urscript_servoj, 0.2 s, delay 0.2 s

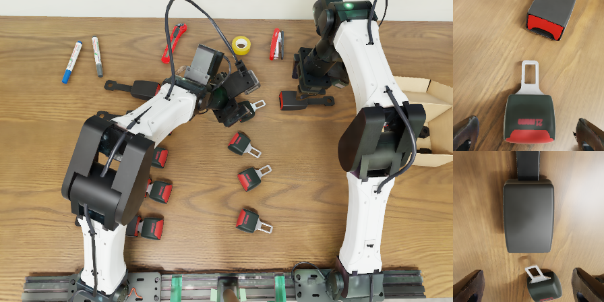R joints 4 142 135 -83 -11 90, 477 -187 90, -1 19 -98, -100 -5 0, 61. L joints -25 123 86 -17 28 31, 443 -39 65, 26 -63 -73, -91 -41 4, 72. Camera 60 28 788, 33 -4 -94, -2 -100 3
servoj([0.0731, 2.4730, 2.3628, -1.4481, -0.1945, 1.5736]) # right
rq_move(90) # right
servoj([-0.4409, 2.1548, 1.5036, -0.3041, 0.4965, 0.5444]) # left
rq_move(61) # left

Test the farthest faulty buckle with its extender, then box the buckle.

servoj([0.0692, 2.4899, 2.3666, -1.4470, -0.1795, 1.5777]) # right
rq_move(89) # right
servoj([-0.4490, 2.1089, 1.4825, -0.2879, 0.4815, 0.5325]) # left
